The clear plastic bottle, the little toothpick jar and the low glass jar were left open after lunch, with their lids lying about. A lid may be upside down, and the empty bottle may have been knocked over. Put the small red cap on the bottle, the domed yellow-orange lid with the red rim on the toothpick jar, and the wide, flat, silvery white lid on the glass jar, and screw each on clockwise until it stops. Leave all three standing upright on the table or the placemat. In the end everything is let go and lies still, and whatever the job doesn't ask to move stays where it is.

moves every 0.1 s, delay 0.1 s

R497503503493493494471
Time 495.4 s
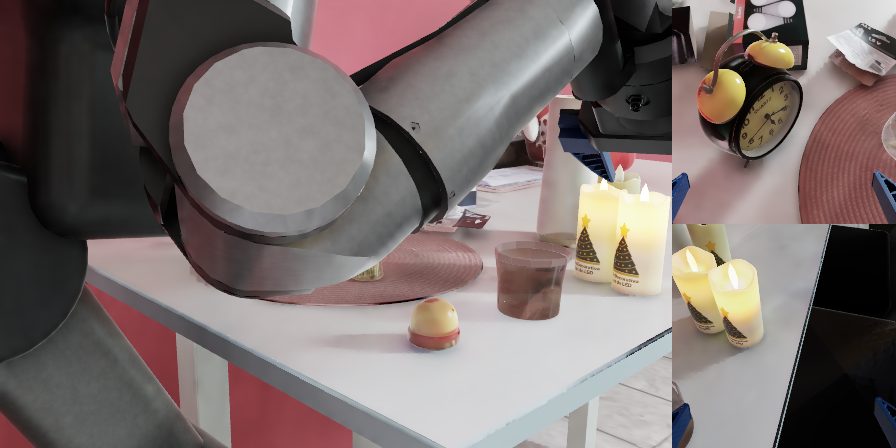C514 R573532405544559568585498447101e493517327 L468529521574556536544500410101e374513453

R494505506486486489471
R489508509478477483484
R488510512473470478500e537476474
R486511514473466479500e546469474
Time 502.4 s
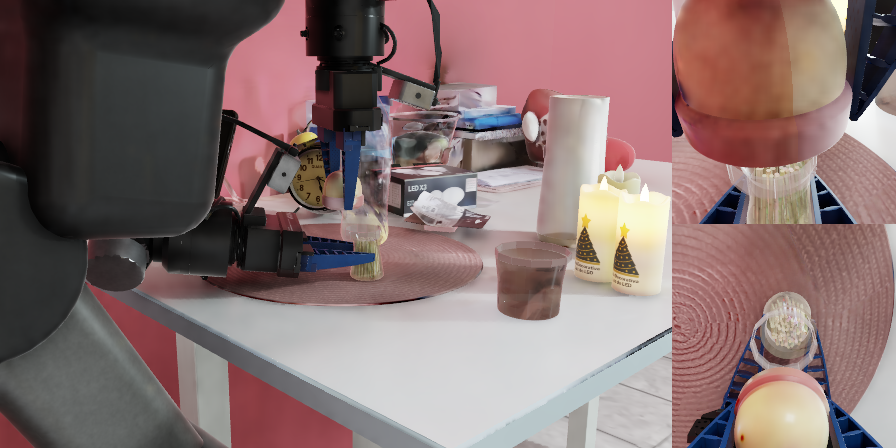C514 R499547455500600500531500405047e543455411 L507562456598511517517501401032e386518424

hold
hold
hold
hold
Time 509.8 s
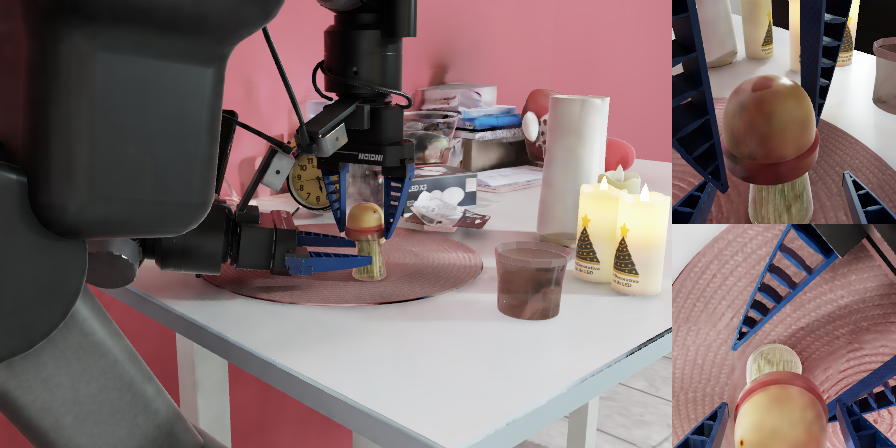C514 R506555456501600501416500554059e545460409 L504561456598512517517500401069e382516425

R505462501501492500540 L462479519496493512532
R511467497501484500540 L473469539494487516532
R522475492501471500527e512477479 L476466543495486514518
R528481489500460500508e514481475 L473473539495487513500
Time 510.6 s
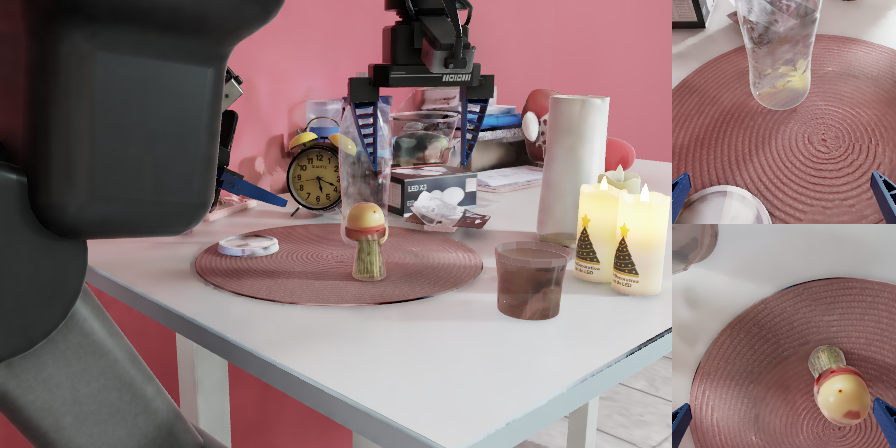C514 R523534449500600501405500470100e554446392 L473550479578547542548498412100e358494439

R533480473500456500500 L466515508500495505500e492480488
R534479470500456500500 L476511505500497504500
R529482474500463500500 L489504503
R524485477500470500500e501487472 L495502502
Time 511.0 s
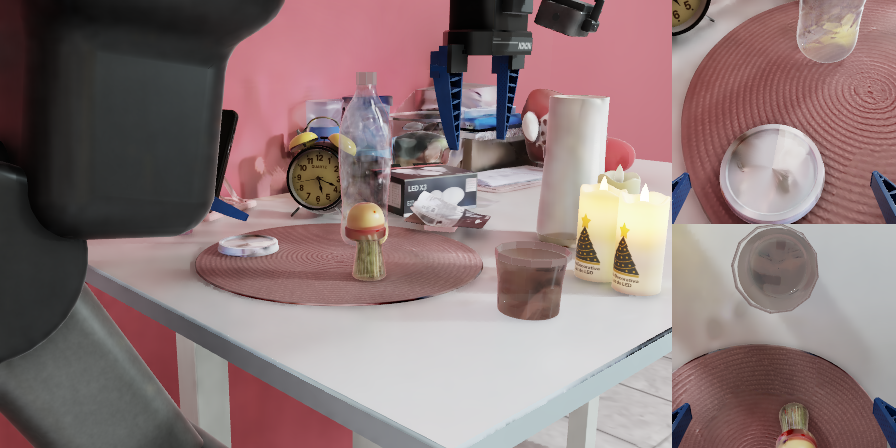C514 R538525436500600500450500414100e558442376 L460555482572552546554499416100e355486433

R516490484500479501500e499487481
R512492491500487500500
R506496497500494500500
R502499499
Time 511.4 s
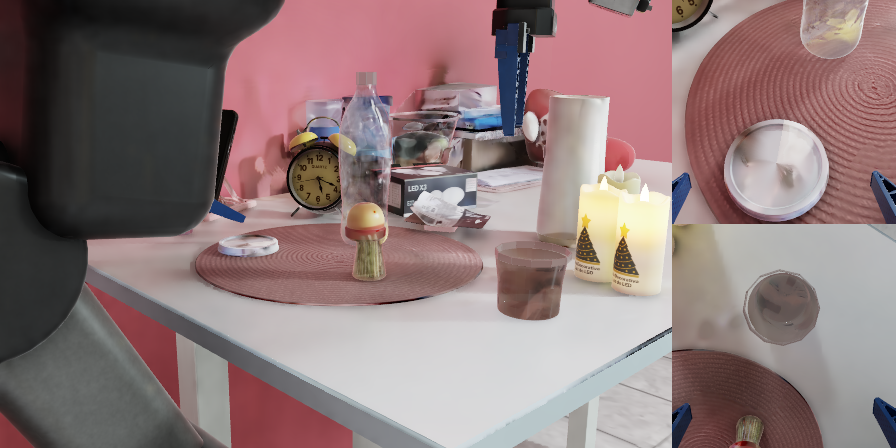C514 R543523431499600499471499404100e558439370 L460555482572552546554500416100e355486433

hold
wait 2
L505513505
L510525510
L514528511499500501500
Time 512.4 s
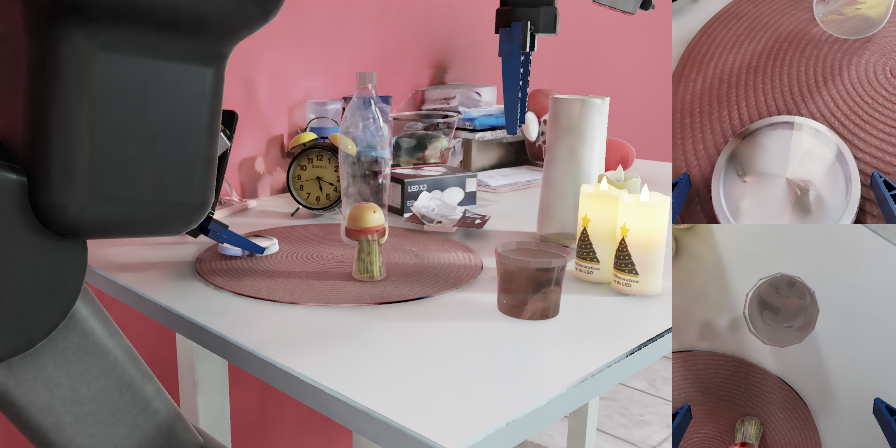C514 R543522431499600499471499404100e558439369 L466568488571553546554500416100e360498439

L502502499500501500468
L501501498500500500481
L500501498500500500486
L500501498500501500486
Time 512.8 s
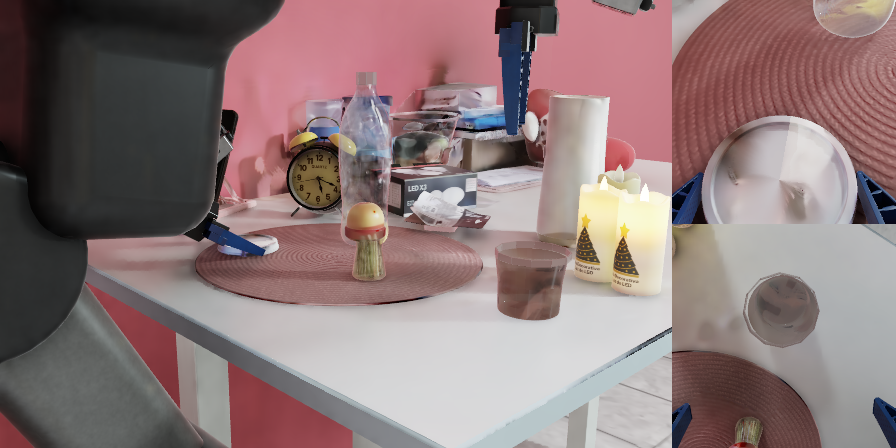C514 R543522431499600499471499404100e558439369 L466568488571552546554500416083e361499439

L500501499500501500486
hold
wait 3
L500496500
L500491500
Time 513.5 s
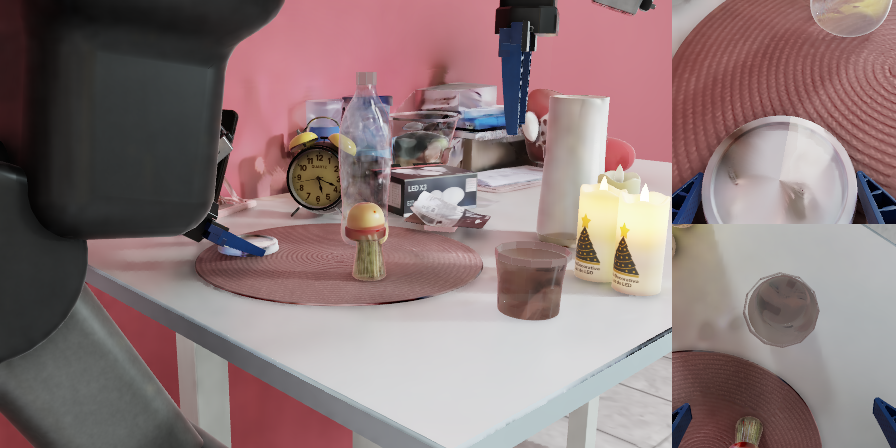C514 R543522431499600499471499404100e558439369 L466568488572553546554500416083e360498440

L504472498
L507457496500502499490
L528458485500508496490
L545467477501512494490
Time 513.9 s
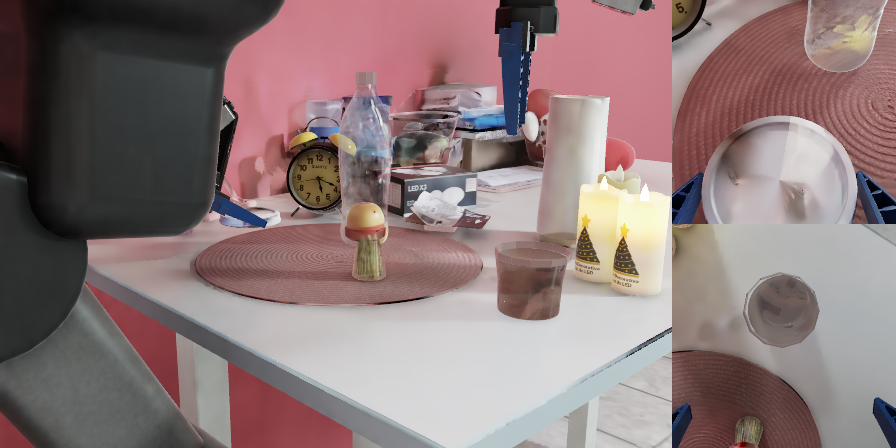C514 R543522431499600499471499404100e558439369 L469557487573552544552500414083e359495446

L556469473501514492490
L558471472502514492490
L559470472502514491490
L559469471502514490490e540527538
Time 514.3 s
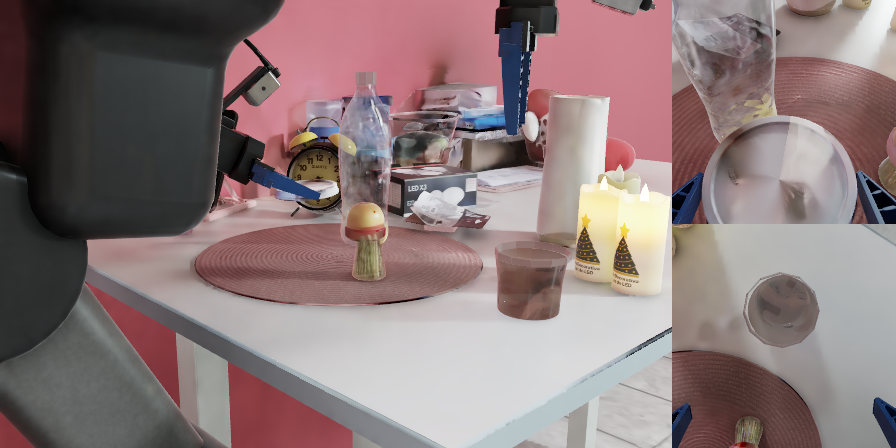C514 R543522431499600499471499404100e558439369 L490546476584544530534499406083e367503460

L558471471503514491490e545524537
L558472471503515491490
L554479467502515494490
L550486465502515498490
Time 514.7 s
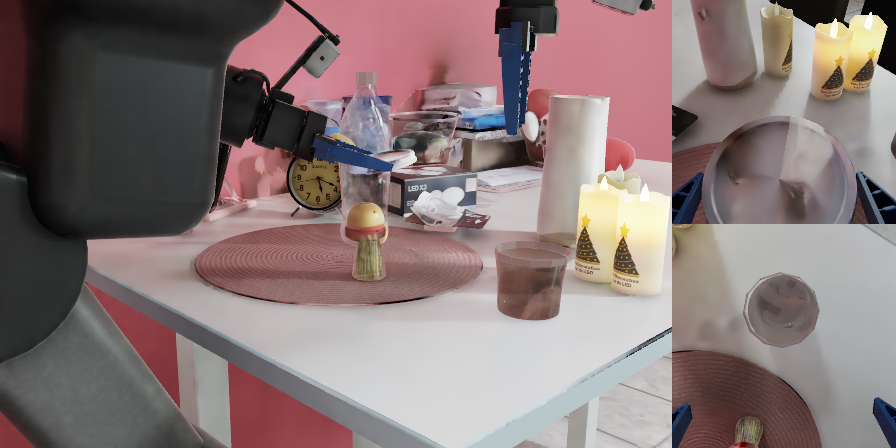C514 R543522431499600499471499404100e558439369 L514536465593533513514499401083e386513474

L546497459502516502490
L543505456502517506490
L539516451502519510490
L537520449502521512490
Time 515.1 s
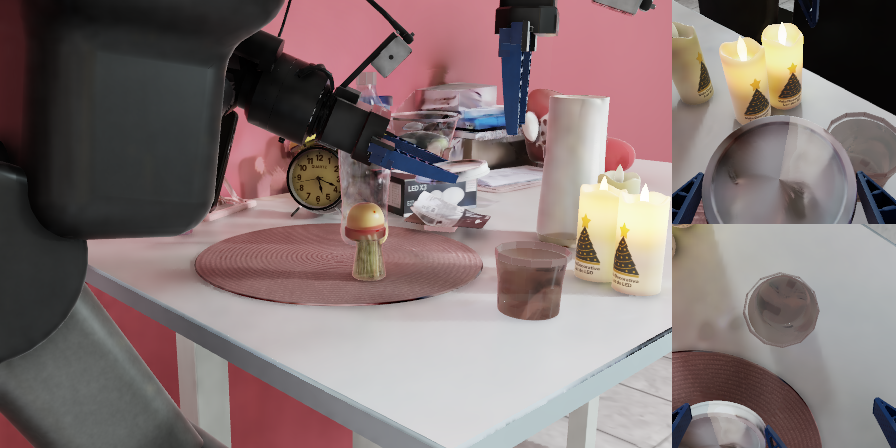C514 R543522431499600499471499404100e558439369 L532538448591540491490501400083e411515484

L528520457502518510490e563480517
L523516467502513506490
L511514482501507504490
L504509493
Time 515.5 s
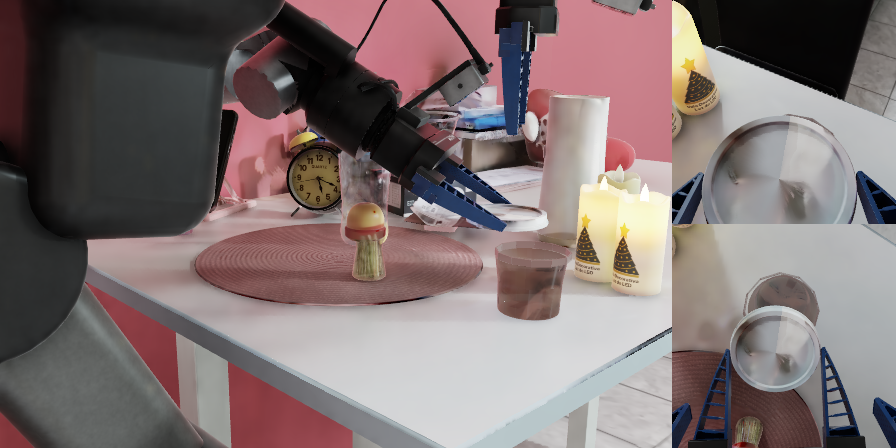C514 R543522431499600499471499404100e558439369 L543547432581552473468500405083e433509490

L500505498
L499501497
L500499497
L500498497
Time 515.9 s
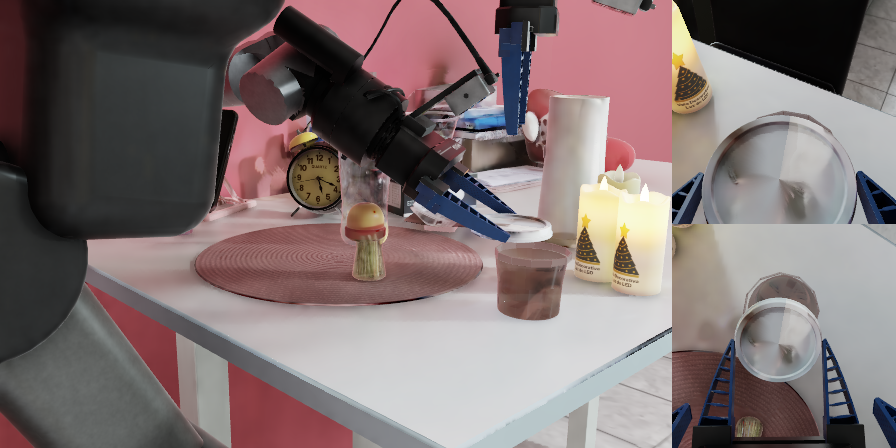C514 R543522431499600499471499404100e558439369 L543548432580553473468500405083e435509490

L500498497
L500499498
L500499498
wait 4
L506501497
L513503495
L515505495500500499490
L513505496
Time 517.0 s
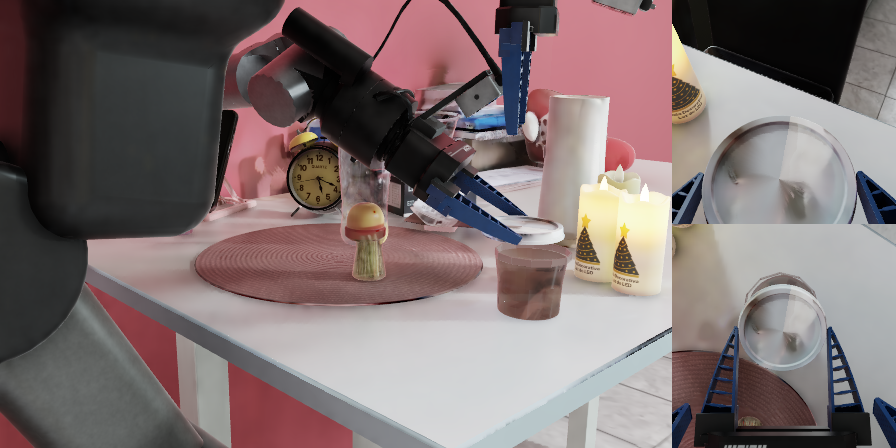C514 R543522431499600499471499404100e558439369 L547549429581552472467500406083e438510488

L506507499
L501507501
L499508501
L499508501
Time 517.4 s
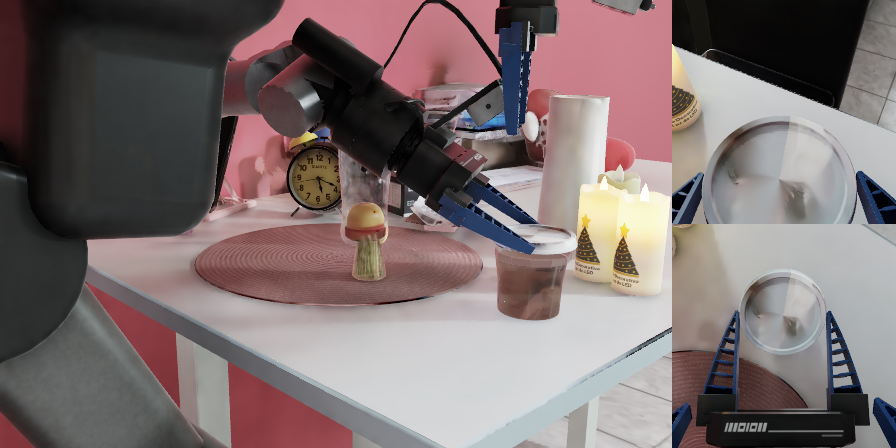C514 R543522431499600499471499404100e558439369 L549551429581552472467500406083e439511486

L499505501
L500503501
hold
hold
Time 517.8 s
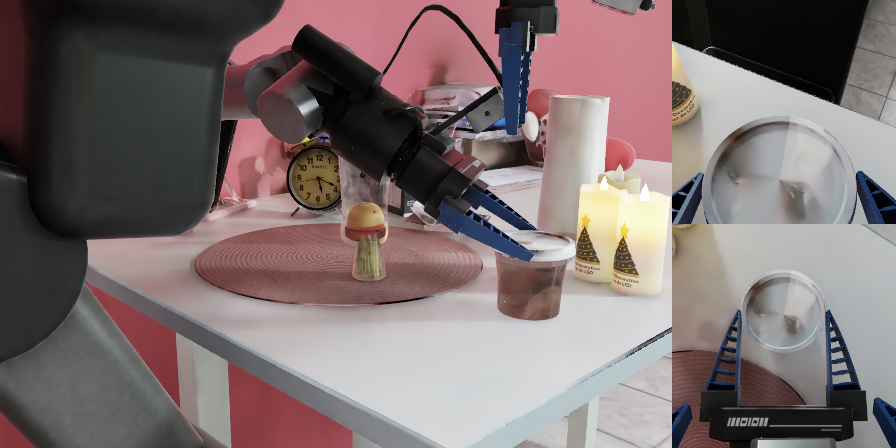C514 R543522431499600499471499404100e558439369 L549553429581552472467500406083e439511486

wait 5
L500500500500500500517
L500500500500500500517
L500500500500500500512
hold
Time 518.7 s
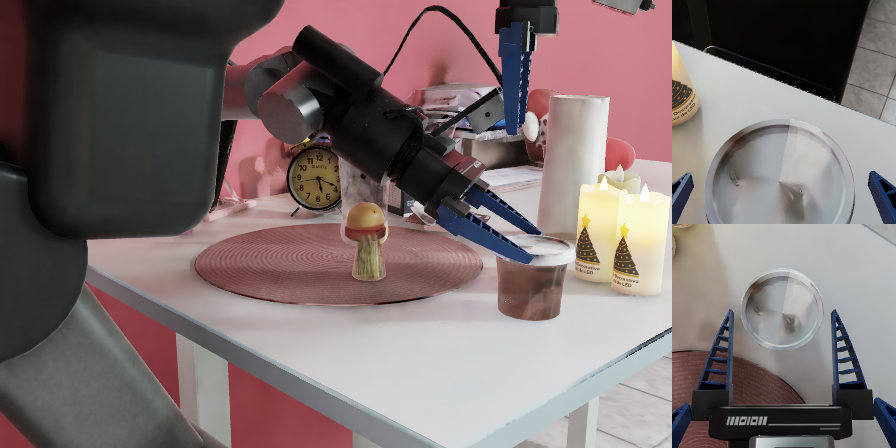C514 R543522431499600499471499404100e558439369 L549553429581552472467500406098e439511486

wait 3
R501502500
R502504499
R509528496500498499500 L500509501497495488500
R516550493500496499500 L501517501493490475500
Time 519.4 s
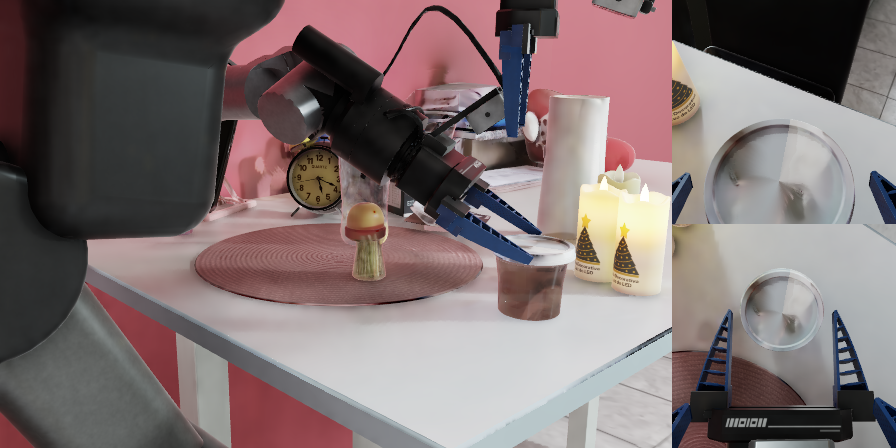C514 R545526432500600501472501404100e558442369 L551551429586543473469504405098e434515479

R510554491499496501500 L494528501491489479500
R506546496499497500500 L495524503492489482500
R502532498 L499515504494492487500
R500521498500498500500 L498514505495494493500
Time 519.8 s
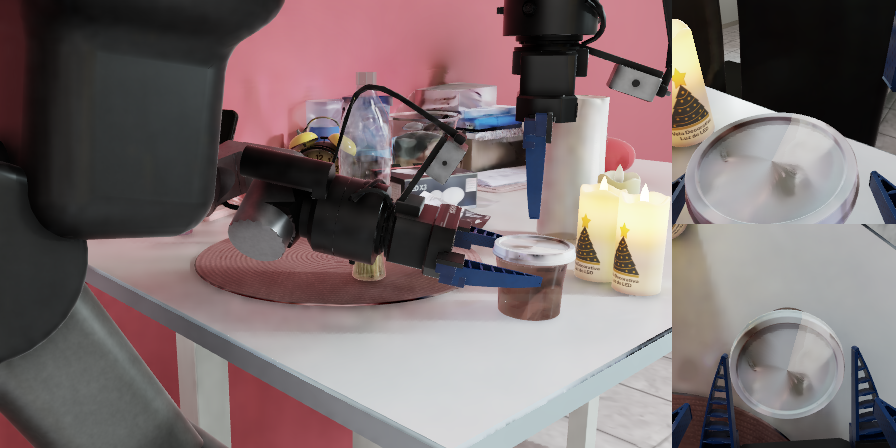C514 R548545430500600500477500403100e560449370 L549560428597514482481500402098e420528455

R501510500 L500505505499497496460
R501504499 L499503503499499500460
R501501501 L500500503500500500468
L500500502500500500485
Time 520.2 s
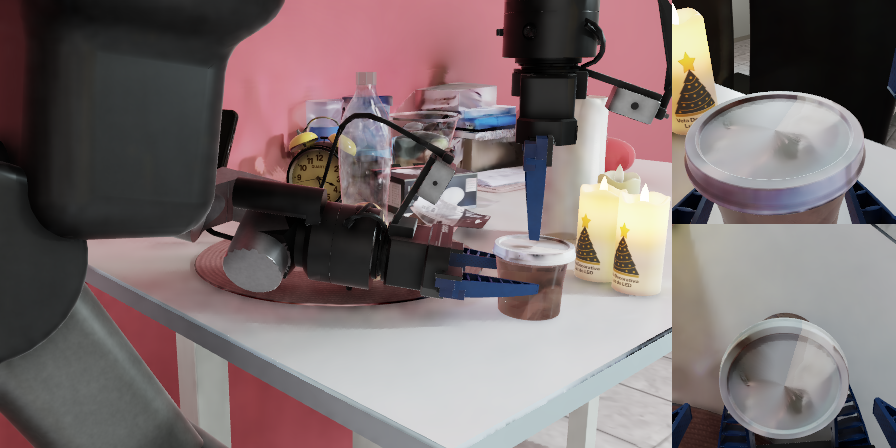C514 R548547430500600501478500402100e560451370 L549561429598510484484500401068e419529447

L500500501500500500485
L500500501500500500485
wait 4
R501502499499501500500
R501505498
R501511498
